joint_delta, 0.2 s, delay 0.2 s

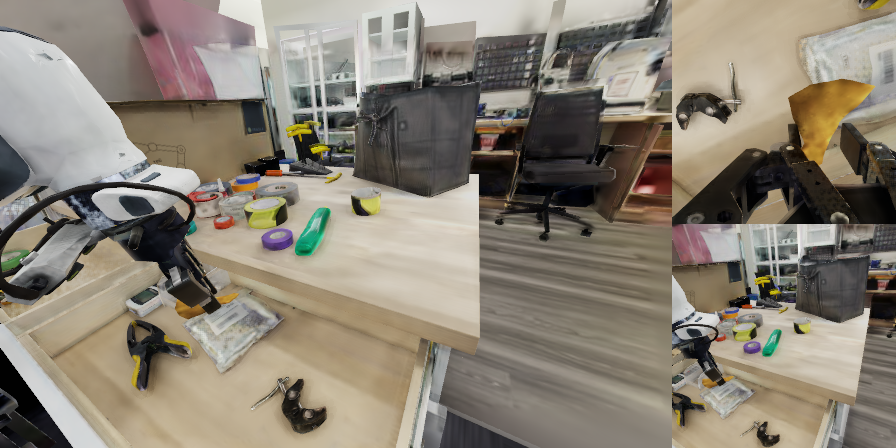R joints -17 9 -13 -146 12 169 -11, 436 -275 20, 19 -12 -97, 53 85 0, 37. Camera 269 -600 281, 79 42 -44, 43 -90 -7

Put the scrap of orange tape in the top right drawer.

R205672752505706677223463
